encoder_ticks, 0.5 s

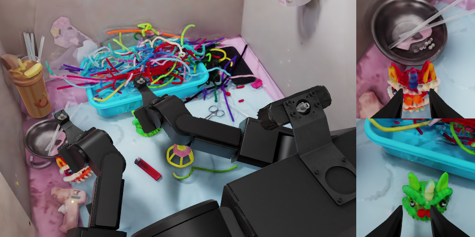R joints -35 -4 53 -77 -14 -41 65, 524 62 85, 65 12 -75, 20 -98 2, 33. L joints 20 -23 -26 100 12 46 -75, 482 270 96, 61 21 -77, 33 -94 1, 30. Camera -147 288 929, 57 -28 -77, -43 -90 0
1649,2003,2650,1172,1892,1584,2783,33,2270,1790,1754,3188,2182,2572,1198,30

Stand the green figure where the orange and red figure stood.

1616,2009,2649,1195,1851,1561,2774,34,2272,1784,1741,3186,2191,2589,1203,31
